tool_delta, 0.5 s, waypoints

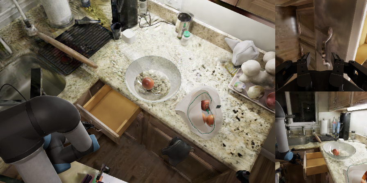R -265 1116 415, 53 73 44, 45 -68 59, 46. Camera 1010, 0 86 51, 100 0 0

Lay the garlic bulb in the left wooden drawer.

R498489470500500500521
